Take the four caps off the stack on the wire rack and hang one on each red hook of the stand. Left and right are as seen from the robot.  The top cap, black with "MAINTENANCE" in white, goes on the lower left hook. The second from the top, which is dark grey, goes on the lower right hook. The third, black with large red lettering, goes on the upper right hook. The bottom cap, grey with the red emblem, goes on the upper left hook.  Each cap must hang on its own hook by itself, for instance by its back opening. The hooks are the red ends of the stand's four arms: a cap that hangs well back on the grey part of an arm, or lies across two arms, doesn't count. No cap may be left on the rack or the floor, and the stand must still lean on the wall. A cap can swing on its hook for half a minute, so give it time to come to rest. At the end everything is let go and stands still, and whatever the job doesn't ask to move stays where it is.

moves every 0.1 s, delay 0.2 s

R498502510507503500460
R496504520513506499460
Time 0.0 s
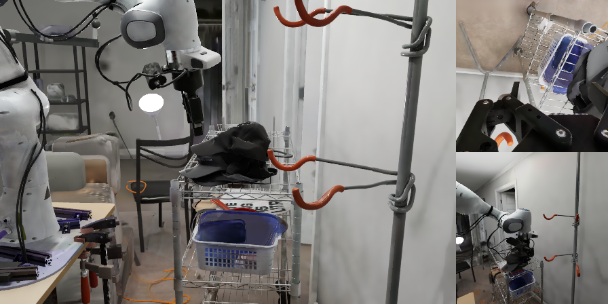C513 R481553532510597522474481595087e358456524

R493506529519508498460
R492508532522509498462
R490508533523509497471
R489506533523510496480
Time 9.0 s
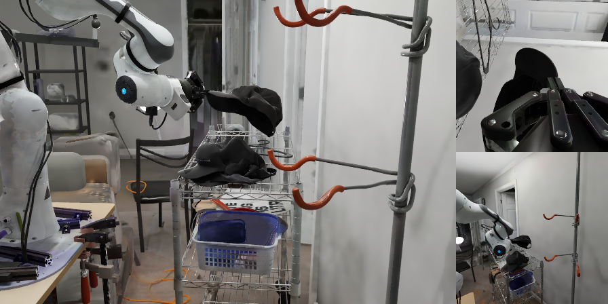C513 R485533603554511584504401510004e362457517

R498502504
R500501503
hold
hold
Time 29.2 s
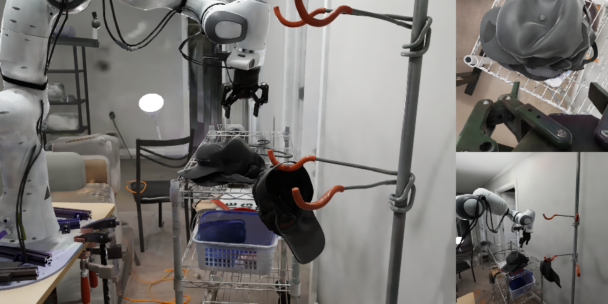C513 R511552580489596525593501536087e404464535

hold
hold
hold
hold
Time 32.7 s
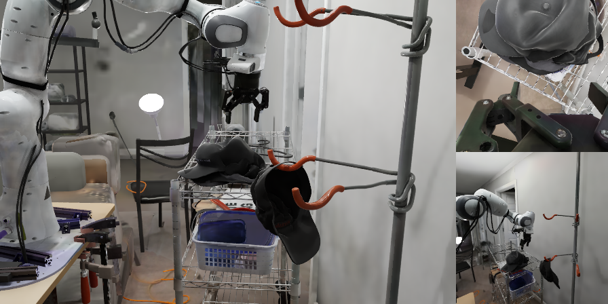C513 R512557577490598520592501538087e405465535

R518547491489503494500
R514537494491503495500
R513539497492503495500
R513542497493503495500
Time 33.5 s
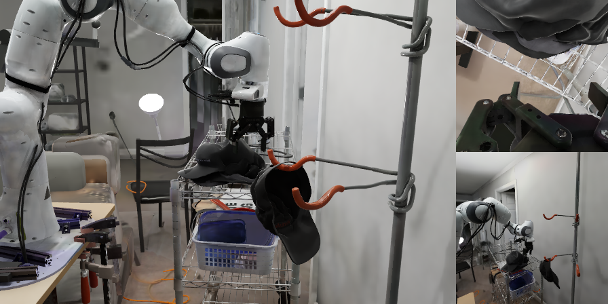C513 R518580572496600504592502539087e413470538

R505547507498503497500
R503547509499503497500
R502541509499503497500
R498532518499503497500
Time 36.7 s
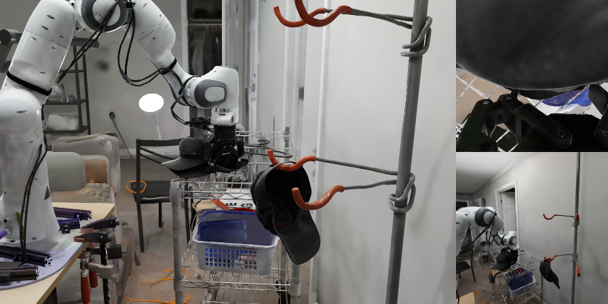C513 R498603608499600499581501559087e415475552

R495502504
R498501501
hold
hold
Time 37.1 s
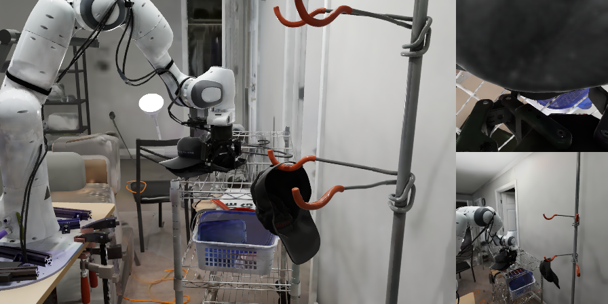C513 R496603610500600500581500558087e414474552

hold
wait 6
R510498487
R518496475
R520495474
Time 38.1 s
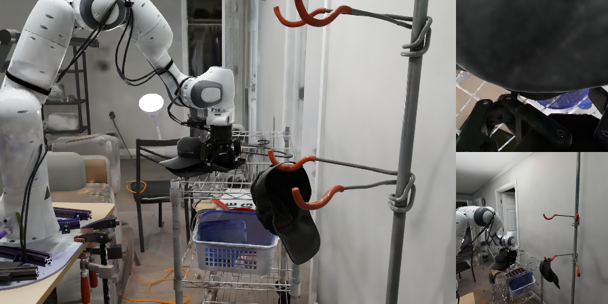C513 R496603610500600500581500558087e414474552

R520474476
R516454482
R511431490
R506415494
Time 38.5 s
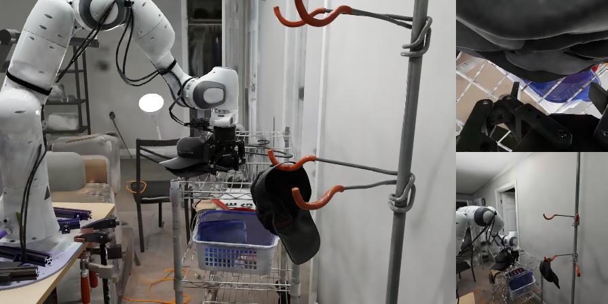C513 R499602604500600500583500556087e414473550

R497409499499496501500
R489409502498494501500
R476430508496490501500
R467450512493487502500
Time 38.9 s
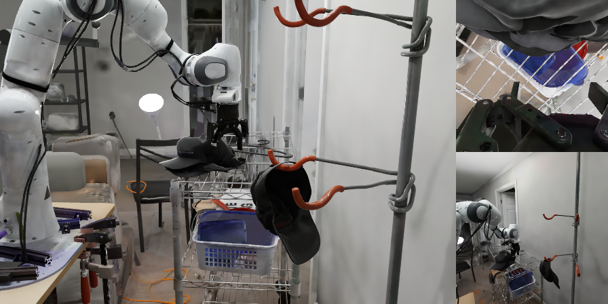C513 R501582603501600498582500557087e407468547

R463467514491485502500
R461480513489484501500
R461487511488483500500
R464490508488484499500
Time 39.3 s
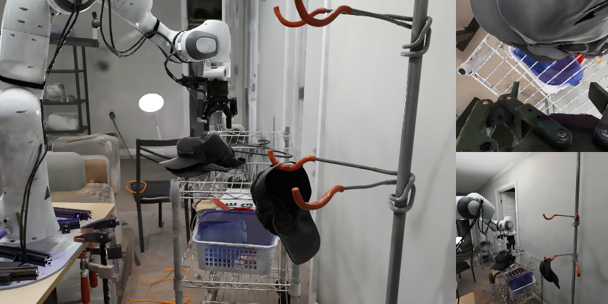C513 R492567608501600493576504564087e398464546

R463490508487484499500
R462488508487485499500
R465488507488486499500
R464488509487486498500
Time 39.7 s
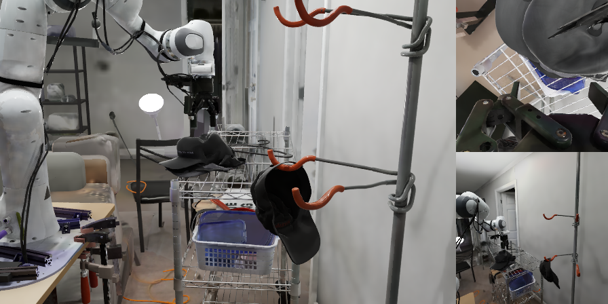C513 R479566614503598482565511575087e394462548

R464489509486485498500
R471490507488487498500
R471491509487486498500
R471492511486484498500
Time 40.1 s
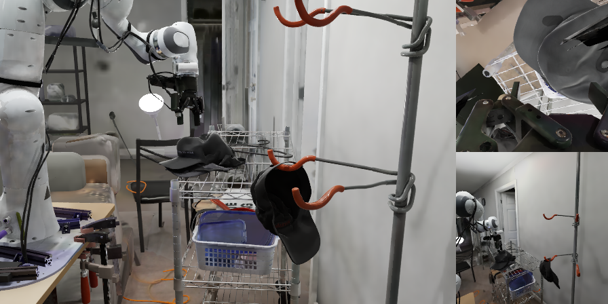C513 R467566619507596472553520582087e390462550

R480492507488488499500
R480496510487487499500
R481499513486485499500
R480503517483483500500
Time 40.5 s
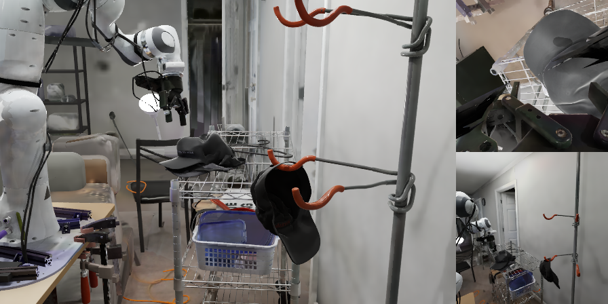C513 R456565623514592462541529586087e388462552

R479505521482481500500
R482507524481481501500
R487508525481481501500
R491509524480481502500
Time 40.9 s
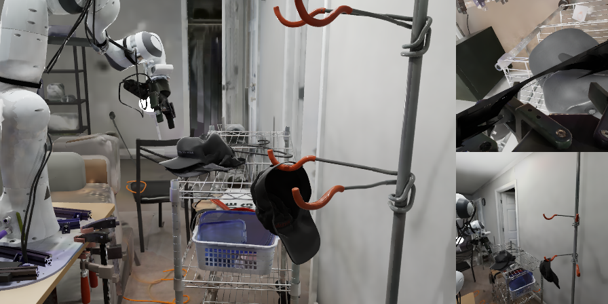C513 R447567626523585452528541587087e388464557

R494511524480480503500
R496512524479480503500
R496512525479481503500
R500507520484486503500
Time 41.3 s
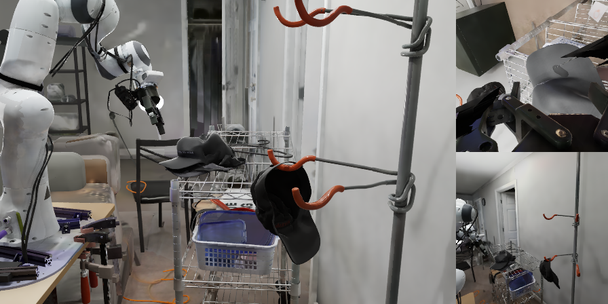C513 R441571632534575443512556582087e390468566

R501506519485488503500
R502504517486488503500
R503502516486489502500
R503500513489492502500
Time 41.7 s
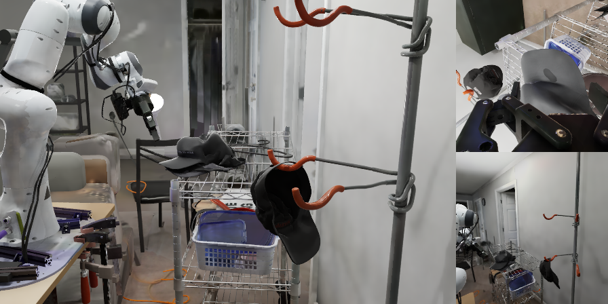C513 R437576637543566438500568573087e392474575

R503500512490493502500
R504499511491493502500
R505499511491493502500
R504499511491493502500
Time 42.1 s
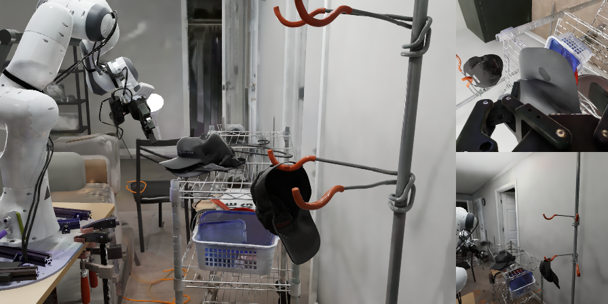C513 R436578639548561437494574567087e392478579

R503500511491494502500
R502500511491494502500
R504498509492495502500
R506497507494497502500
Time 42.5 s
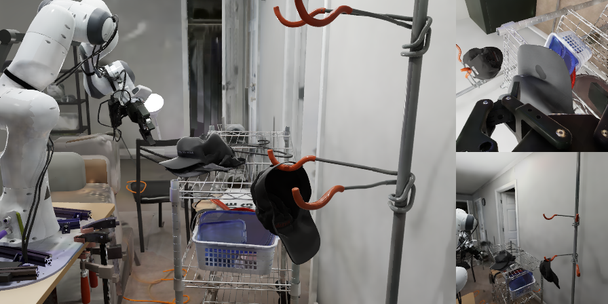C513 R434580641552558437490578562087e391480582

R507495505495498501500
R508493504496499501500
R508493504496500501500
R508493504496500501500
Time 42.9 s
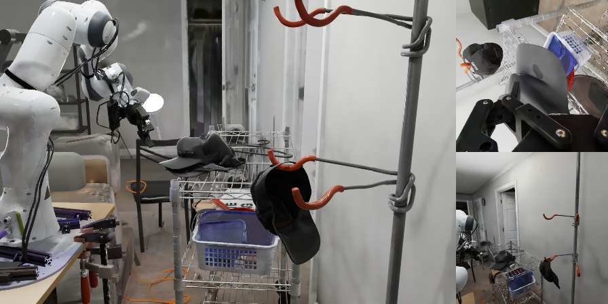C513 R434581642554556437488579560087e391482583

R507495504497500501500
R505498503
R502500502
hold
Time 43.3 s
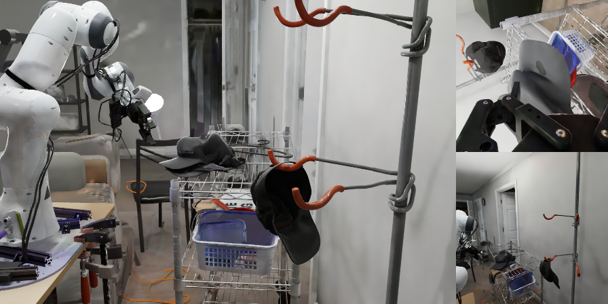C513 R435579643553555435487581558087e391482584

hold
hold
hold
hold
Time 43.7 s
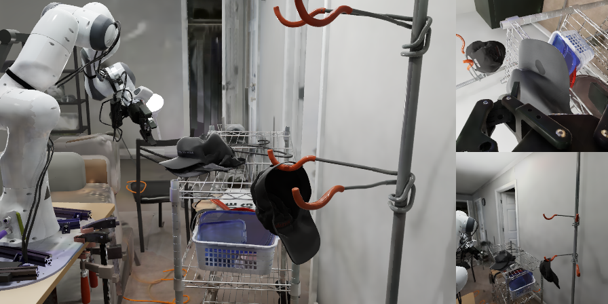C513 R435579643553554435487581557087e392484585

hold
hold
R501506494494498497465
R501513489488495493465
R500522486482493491468
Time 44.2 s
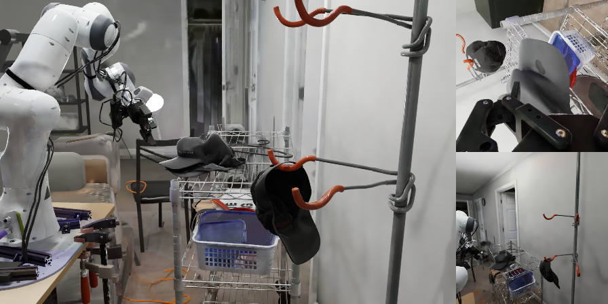C513 R436579643553554435487581557086e391484586

R498529484479492489478
R497532484478492489486
R498531484479492489495
R499529485479493489500
